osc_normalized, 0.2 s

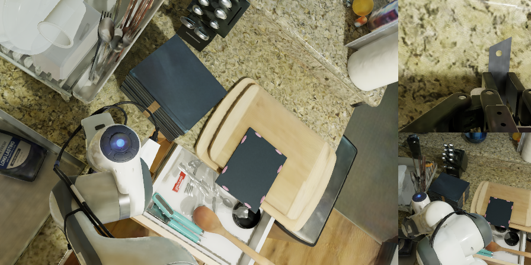R 528 142 13, 0 0 -100, -92 39 0, 17. Camera 425 240 1000, 19 -35 -92, 3 -93 36

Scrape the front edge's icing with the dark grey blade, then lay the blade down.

[-0.002, -0.017, 0.225, 0.003, 0.000, -0.010, 1.00]
